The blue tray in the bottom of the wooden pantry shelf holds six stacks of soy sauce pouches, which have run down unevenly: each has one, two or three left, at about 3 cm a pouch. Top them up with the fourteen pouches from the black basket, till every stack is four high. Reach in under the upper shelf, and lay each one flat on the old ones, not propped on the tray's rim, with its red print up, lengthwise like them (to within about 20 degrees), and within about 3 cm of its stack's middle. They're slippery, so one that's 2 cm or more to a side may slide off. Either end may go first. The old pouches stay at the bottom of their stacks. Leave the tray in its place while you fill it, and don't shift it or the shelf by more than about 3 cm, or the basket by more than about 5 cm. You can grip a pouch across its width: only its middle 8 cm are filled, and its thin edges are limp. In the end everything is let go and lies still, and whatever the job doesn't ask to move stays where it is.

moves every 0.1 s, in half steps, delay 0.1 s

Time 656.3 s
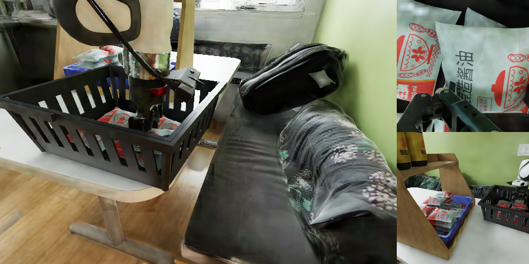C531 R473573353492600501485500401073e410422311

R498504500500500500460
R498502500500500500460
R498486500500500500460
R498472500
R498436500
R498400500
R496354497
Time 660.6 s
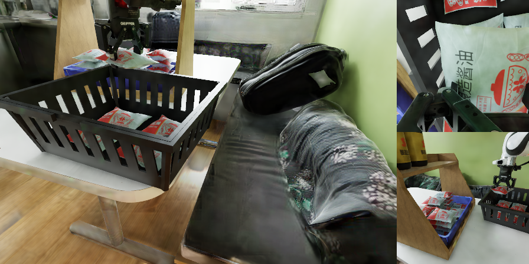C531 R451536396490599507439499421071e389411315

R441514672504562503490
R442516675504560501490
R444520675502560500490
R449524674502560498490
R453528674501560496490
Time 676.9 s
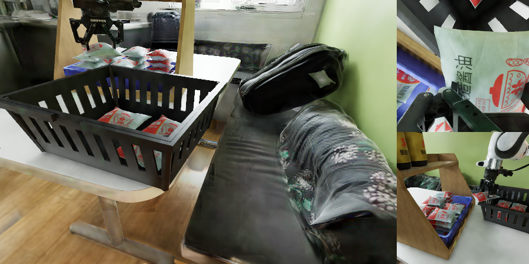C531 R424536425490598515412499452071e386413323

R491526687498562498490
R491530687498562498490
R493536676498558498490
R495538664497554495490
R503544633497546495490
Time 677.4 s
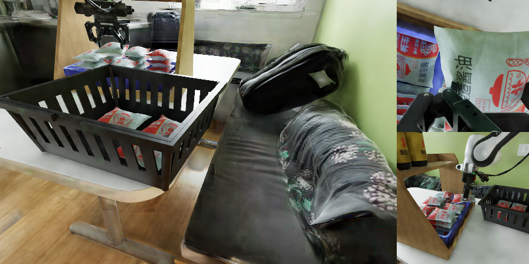C531 R421541457495598519401497489071e390427341

R507546609495540495490
R511542577495530493490
R515536553497522493490
R512524537497514493490
R510512524497510493490
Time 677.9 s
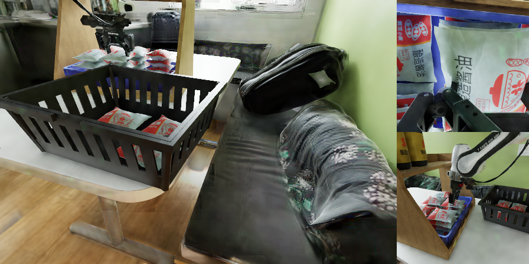C531 R421550472498598519401496509071e390441353

R507500518497506491490
R502498513497504491490
R499498508495502493490
R497498506495502493490
R497498506497502493516
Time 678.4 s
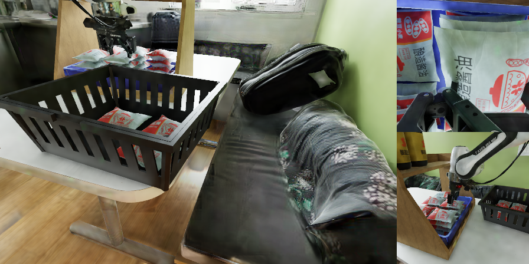C531 R422551474499598519401497512071e390444355

R497498506497502493516
R497498506497500493516
R499498504497500495510
R500504498
R501508494
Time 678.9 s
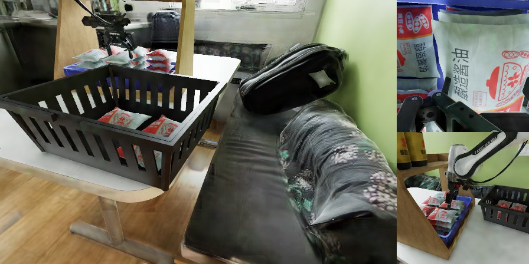C531 R421549475502598518401500513087e389445356

R503510494
R503508496
R500504498
hold
hold
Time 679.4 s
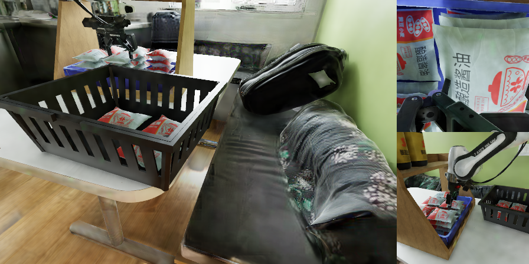C531 R422551475503599517401500513087e389445356

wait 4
R497486493
R497472485
R496448463
R498428441
R506418396498486502500
R513416358496472501500
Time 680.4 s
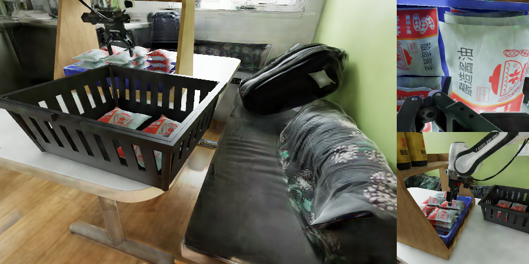C531 R423546473503598518401501513087e389441353

R521428323493452503500
R525440303493440503500
R524454295491432503500
R525464293491428503500
R520480296494426501500
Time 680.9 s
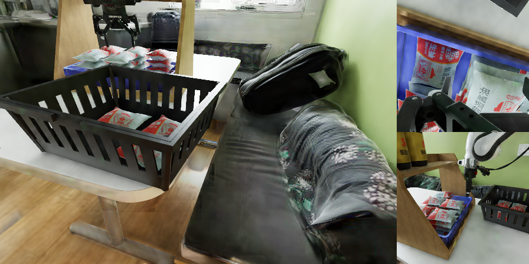C531 R432534448500599514402502482087e391424337

R520492298494426501500
R519516304494426499500
R520536311496426499500
R514568330498426498500
R513594350501426496500
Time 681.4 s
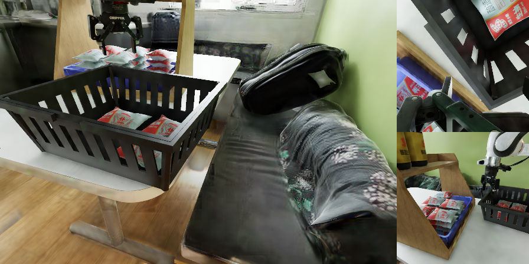C531 R442536414496600506421501439087e390414322

R505620381503430496500
R503634405501432494500
R502630433501438494500
R502624454503446494500
R501598470503460496500
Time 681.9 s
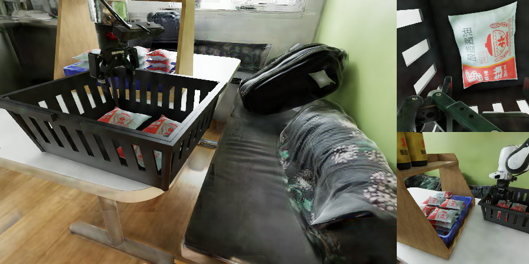C531 R444556395496600502453500412087e394415319

R504576478505470497500
R503544484505480497500
R504522491504488499500
R503508492504494499500
R503502492
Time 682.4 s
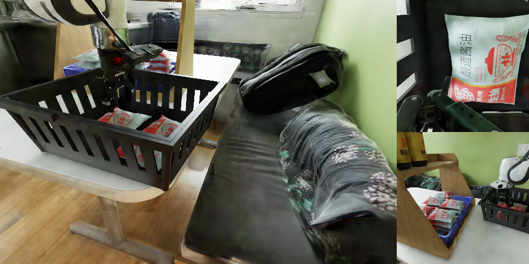C531 R444568392496600502467501405087e401420322

R503502492
R503502492
R501502492
R497504491
R493502495
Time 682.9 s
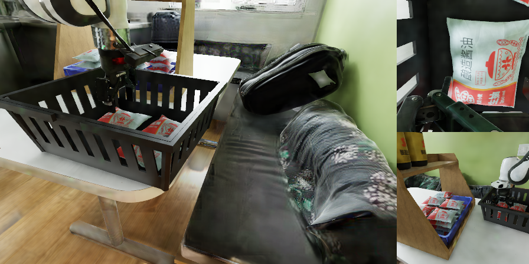C531 R445568392497600503469502405087e401420322

R492500497
R494498501
R498496502
R498496502
R500496500
